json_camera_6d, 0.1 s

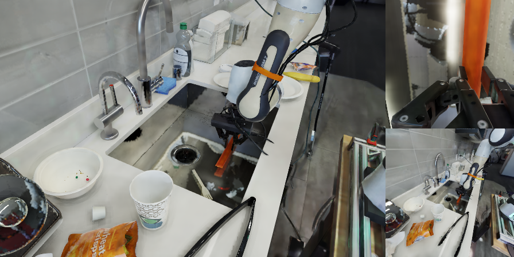R 146 70 1007, -6 80 60, -90 -30 32, 26. Camera 695, 6 -79 -61
{"arm": {"position": [0.146, 0.070, 1.007], "rotation": [-0.433, 0.522, -0.735, -0.900, -0.301, 0.316], "gripper": 0.026}}

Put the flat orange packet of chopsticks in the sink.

{"arm": {"position": [0.145, 0.079, 1.017], "rotation": [-0.440, 0.535, -0.722, -0.897, -0.307, 0.319], "gripper": 0.005}}
